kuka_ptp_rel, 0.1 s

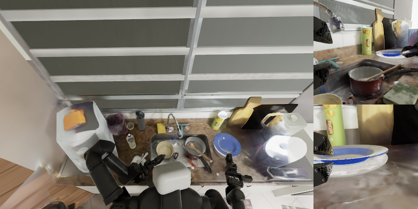R joints 41 -29 -27 -116 -131 -7 -8, 392 -534 184, 91 -23 -34, -33 9 -94, 12. L joints 62 143 16 -151 8 43 53, 333 10 290, 55 -80 -23, -13 19 -97, 35. Camera -40 46 1378, 63 1 -77, 0 -100 -2

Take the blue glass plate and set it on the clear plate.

R: PTP_REL {A1 1.11, A2 0.60, A3 -0.36, A4 -0.85, A5 0.07, A6 0.05, A7 0.27}
R: GRIP(11.8)
L: GRIP(36.2)
